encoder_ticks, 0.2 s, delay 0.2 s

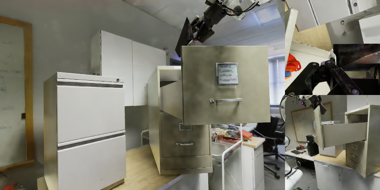R joints -72 -23 24 -56 52 82 85, 423 -22 800, 81 13 -57, 58 -27 77, 53. Camera 43 514 555, 81 -58 2, -58 -81 -3
1231,1791,2318,1415,2638,2984,3016,53

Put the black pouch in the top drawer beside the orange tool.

1244,1898,2289,1467,2661,2899,2979,12
